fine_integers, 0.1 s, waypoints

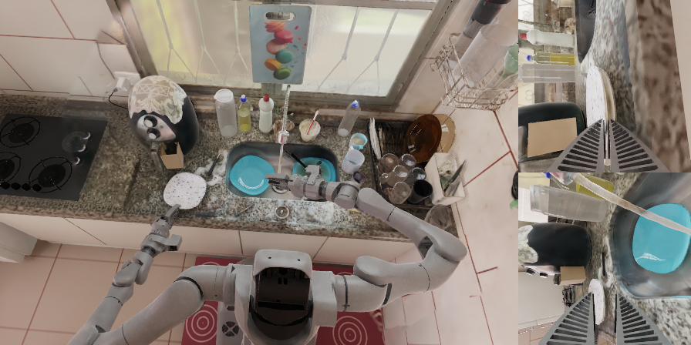R 470 39 302, 35 82 -45, -16 -42 -89, 29. L 366 438 176, 91 -18 -36, -36 6 -93, 4. Camera -115 49 1420, 48 3 -88, 7 -100 1
47021,3880,30167,-20096,3914,-2628,2937,36624,43758,17638,-13569,16412,-11292,443

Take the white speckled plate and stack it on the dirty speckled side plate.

47235,3856,30465,-19994,3955,-2693,3040,36981,43873,18012,-13968,16938,-10762,1106
